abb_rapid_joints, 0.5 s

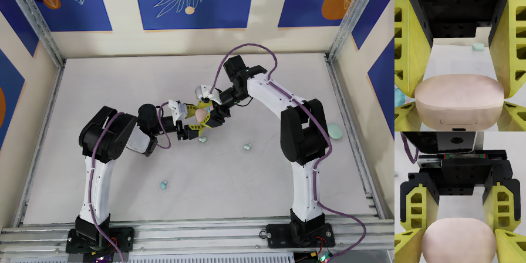R joints 23 121 99 -52 -50 -68, 374 -15 127, -13 78 -62, 99 15 -2, 60. L joints -23 129 53 76 57 0, 373 -12 99, 16 -99 -1, -99 -16 2, 58. Camera -179 -1 959, 51 0 -86, -2 -100 -2
T_ROB_R: MoveAbsJ [22.6,121.1,98.8,-51.8,-49.7,-67.7], vmax, fine, tool0;
T_ROB_R: g_MoveTo 59.8;
T_ROB_L: MoveAbsJ [-23.3,128.7,52.5,76.4,57.4,-0.4], vmax, fine, tool0;
T_ROB_L: g_MoveTo 58.2;

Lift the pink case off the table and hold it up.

T_ROB_R: g_MoveTo 72.6;
T_ROB_L: g_MoveTo 49.4;
